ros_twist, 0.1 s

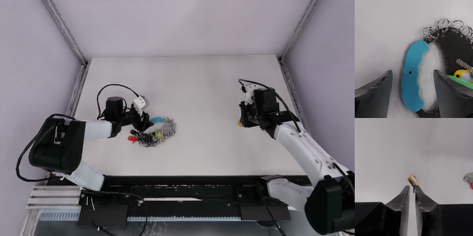R 286 -254 129, 62 14 -77, 21 -98 0, 3. L 336 159 52, 49 -72 -49, -81 -58 3, 53. Camera -115 -1 853, 49 3 -87, 0 -100 -3

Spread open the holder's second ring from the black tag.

right_twist: {linear: {x: 0.000, y: 0.000, z: 0.000}, angular: {x: 0.00, y: 0.00, z: 0.00}}
right_gripper: {position: 0.000}
left_twist: {linear: {x: 0.000, y: 0.000, z: 0.000}, angular: {x: -0.02, y: -0.02, z: -0.02}}
left_gripper: {position: 0.053}
